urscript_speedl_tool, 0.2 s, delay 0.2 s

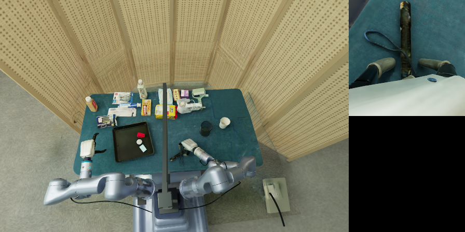R 83 1317 388, -42 87 -28, -55 0 84, 41, tips 2 93 126, -7 129 145, -16 79 90, -33 76 77, -52 81 74. L -464 1120 393, 46 61 64, -40 -51 76, 103, tips 3 53 158, 8 145 159, 23 70 97, 37 78 83, 50 83 70. Camera 1333, 1 88 47, 100 -2 0

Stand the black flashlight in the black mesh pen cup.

speedl(in_tool([-0.004, 0.000, 0.006, 0.00, 0.00, 0.00]), a=5) # right
rq_move(255) # right
set_thumb([0.003, 0.010, -0.025]) # right
set_index([0.001, -0.025, -0.009]) # right
set_middle([0.000, 0.000, 0.000]) # right
set_ring([0.000, 0.000, 0.000]) # right
set_little([0.000, 0.000, 0.000]) # right
speedl(in_tool([0.000, 0.000, 0.000, 0.00, 0.00, 0.00]), a=5) # left
rq_move(0) # left
set_thumb([0.000, 0.000, 0.000]) # left
set_index([0.000, 0.000, 0.000]) # left
set_middle([0.000, 0.000, 0.000]) # left
set_ring([0.000, 0.000, 0.000]) # left
set_little([0.000, 0.000, 0.000]) # left
